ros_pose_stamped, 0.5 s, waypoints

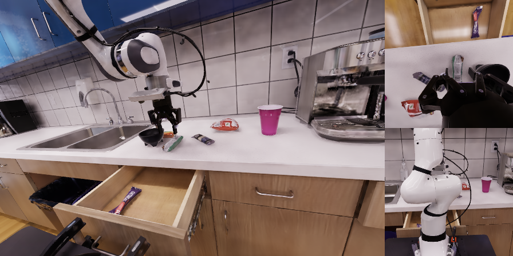R 547 -29 76, 0 0 -100, 5 100 0, 65. Camera 84 -306 245, 90 32 -30, 30 -95 -13
pose: {position: {x: 0.5467, y: -0.0289, z: 0.0763}, orientation: {x: 0.026, y: 1.000, z: 0.002, w: 0.001}}
gripper: {position: 0.0652}

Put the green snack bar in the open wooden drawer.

pose: {position: {x: 0.5461, y: -0.0270, z: 0.0123}, orientation: {x: 0.023, y: 1.000, z: 0.002, w: 0.001}}
gripper: {position: 0.0654}
